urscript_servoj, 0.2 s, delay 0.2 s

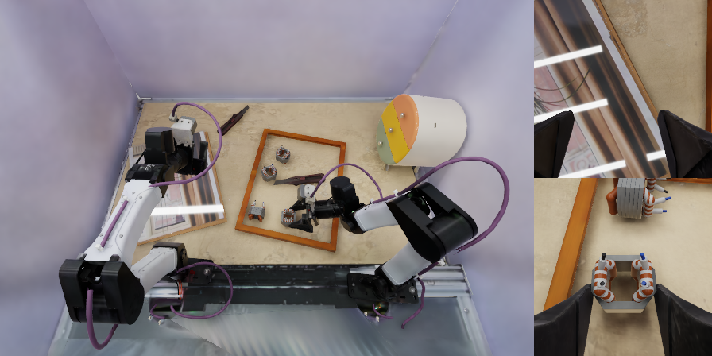R joints 33 97 23 39 -53 -27, 193 -29 40, -3 93 -36, 100 1 -5, 55. L joints 2 59 43 -25 7 5, 302 299 167, 75 -9 -65, -11 -99 0, 78. Camera -118 30 856, 48 4 -88, 9 -100 0
servoj([0.5801, 1.6939, 0.3978, 0.6823, -0.9259, -0.4640]) # right
rq_move(92) # right
servoj([0.0413, 1.0304, 0.7591, -0.4277, 0.1188, 0.0935]) # left
rq_move(25) # left

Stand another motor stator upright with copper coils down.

servoj([0.5661, 1.7506, 0.3842, 0.8197, -0.9755, -0.4568]) # right
rq_move(212) # right
rq_move(24) # left
